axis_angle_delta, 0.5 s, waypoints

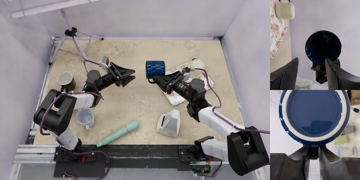R 298 -86 235, 70 71 -5, -6 -2 -100, 13. L 343 28 203, 56 -83 0, 2 1 100, 46. Camera -152 18 966, 47 -1 -88, 0 -100 0

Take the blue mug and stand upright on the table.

right position: 0.1 -0.1 1.0; rotation: 0.30 -0.91 -0.29 1.7; gripper: 0.0
left position: 0.0 0.0 0.0; rotation: 0.41 0.91 -0.01 0.1; gripper: 4.6
